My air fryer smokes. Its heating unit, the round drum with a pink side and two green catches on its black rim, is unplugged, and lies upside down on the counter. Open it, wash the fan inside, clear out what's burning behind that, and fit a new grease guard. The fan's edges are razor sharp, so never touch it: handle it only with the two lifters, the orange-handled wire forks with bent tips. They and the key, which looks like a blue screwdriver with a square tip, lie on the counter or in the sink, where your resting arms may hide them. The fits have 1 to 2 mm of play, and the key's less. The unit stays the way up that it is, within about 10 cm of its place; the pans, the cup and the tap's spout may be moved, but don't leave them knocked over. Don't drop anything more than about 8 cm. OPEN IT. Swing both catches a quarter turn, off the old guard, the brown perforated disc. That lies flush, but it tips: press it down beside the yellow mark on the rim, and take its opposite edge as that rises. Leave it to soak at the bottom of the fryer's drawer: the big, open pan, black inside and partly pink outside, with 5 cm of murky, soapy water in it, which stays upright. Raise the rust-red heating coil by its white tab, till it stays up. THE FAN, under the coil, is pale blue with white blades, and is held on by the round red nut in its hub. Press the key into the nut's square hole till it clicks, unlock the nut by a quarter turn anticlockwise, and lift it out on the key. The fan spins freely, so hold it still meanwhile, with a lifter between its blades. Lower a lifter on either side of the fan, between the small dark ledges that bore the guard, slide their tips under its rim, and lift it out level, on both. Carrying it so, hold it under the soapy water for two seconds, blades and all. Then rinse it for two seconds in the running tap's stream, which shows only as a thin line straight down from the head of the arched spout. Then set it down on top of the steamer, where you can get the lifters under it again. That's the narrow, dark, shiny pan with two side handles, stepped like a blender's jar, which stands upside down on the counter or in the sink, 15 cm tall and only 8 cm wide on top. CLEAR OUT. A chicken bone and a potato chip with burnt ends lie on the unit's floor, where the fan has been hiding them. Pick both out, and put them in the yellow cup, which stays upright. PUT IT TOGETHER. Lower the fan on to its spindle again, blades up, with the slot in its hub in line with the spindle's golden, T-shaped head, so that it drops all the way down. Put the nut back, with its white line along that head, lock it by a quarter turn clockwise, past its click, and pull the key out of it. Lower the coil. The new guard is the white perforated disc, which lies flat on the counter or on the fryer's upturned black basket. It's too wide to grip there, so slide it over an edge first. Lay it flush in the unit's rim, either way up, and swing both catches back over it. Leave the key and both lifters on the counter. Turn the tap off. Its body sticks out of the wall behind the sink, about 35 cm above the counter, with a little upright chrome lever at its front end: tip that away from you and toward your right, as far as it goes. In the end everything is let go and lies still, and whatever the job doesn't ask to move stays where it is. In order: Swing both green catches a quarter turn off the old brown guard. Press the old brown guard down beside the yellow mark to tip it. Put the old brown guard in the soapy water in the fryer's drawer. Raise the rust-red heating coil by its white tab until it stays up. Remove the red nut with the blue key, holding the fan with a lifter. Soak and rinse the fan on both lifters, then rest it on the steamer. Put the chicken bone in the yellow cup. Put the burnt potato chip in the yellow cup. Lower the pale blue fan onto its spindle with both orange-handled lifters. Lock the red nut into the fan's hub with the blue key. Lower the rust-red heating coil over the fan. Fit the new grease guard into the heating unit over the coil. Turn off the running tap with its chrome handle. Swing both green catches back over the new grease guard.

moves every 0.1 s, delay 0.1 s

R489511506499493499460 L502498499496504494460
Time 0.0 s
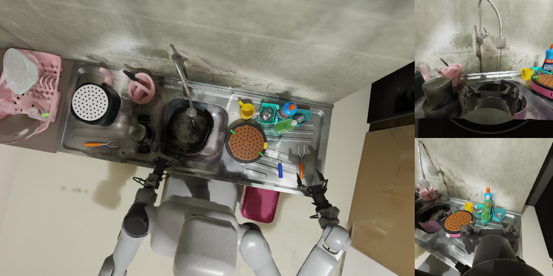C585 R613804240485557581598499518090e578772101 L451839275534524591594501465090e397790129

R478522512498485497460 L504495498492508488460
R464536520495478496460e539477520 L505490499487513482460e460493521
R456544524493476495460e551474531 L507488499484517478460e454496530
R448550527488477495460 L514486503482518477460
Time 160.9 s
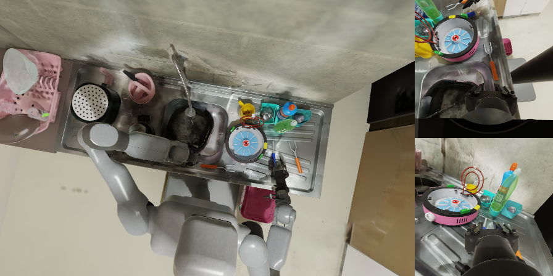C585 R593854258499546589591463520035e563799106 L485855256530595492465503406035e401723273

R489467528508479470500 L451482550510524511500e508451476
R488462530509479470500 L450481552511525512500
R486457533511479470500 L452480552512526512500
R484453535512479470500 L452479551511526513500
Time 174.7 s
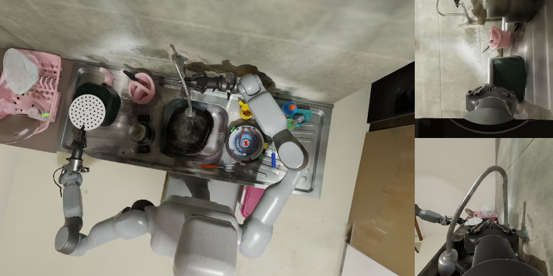C585 R468781340402517510511504599012e580738252 L338837300520498598501600502005e359781166

R517499510 L502481501
R518501511 L501481501
R518502511 L500480501
R515502510 L500487501
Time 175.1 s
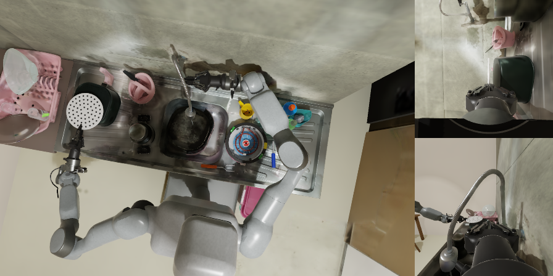C585 R471780340402517509510504599010e580739253 L338831300520498598501600502005e357776165

R512503509 L501493501e497493502
R510503508 L501498500e497495503
R510503508 L501499501
R510503508
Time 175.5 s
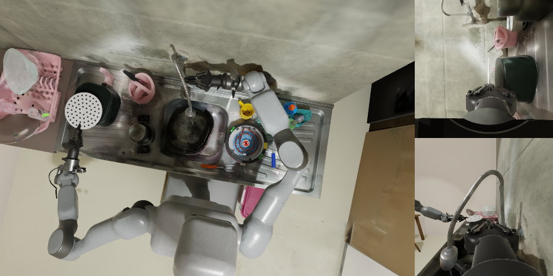C585 R471780341402516509510504599010e580739253 L338829300520498598501600502005e357773164

R510503508 L501498501
R510503508
R510503508
R510503508
R510503508
R510503508
R511502510500504499491 L515498498499503500496
R512501513500505499491 L530496496499505500496
R512501514500505499491 L549493494498508501496
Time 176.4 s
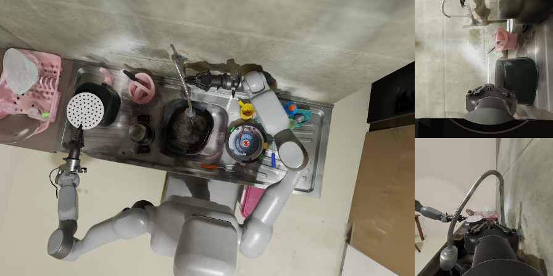C585 R472779341402516509510504599010e580739253 L342828300522498597501600502005e357772164

R513500516500505499491 L561493492498510502496e499476492
R514500517500506499491 L570491492498512502496e497473496
R515500518500506499491 L574492492497513502496
R516499519501506499491 L573491492497513502496
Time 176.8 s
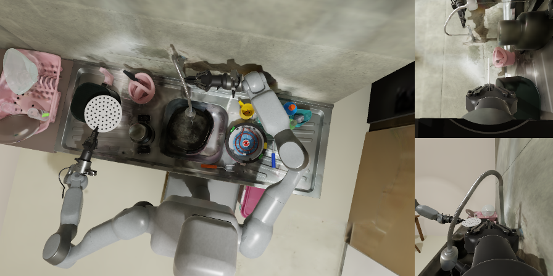C585 R472779341402517510511505599010e581739252 L366826296535502594498600499005e357764161

R517499520501507499491 L572491491498513502496
R518499520501507499491 L572493492498513503496e493477511
R519499520501507499491 L573494492498514503496e490475518
R518499520501507500491 L575497491497516503496
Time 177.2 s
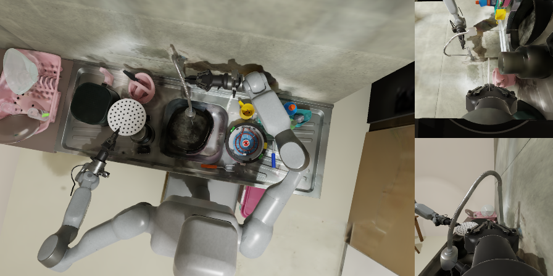C585 R473779341402517511512506599010e581739252 L394824293551507586494600496005e356757162

R519499520501507500491 L573498491497515504496
R518499519501506499491 L572498492497515504496
R518499519501506499491 L573498492497516504496e487488536
R518499519501506499491 L572500493497517504496e486488546
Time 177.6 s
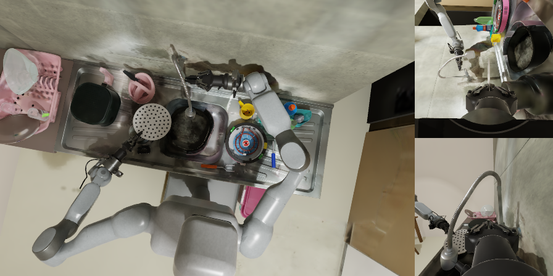C585 R473779342402516511512506599010e582739252 L422824289567514573487599493005e352753171

R517499519502506499491 L573503492497517504496
R517499519502506499491 L571503492497517505496
R517499519501506499491 L572503492497517505496
R517499519501506499491 L572501494498516503496e496506564
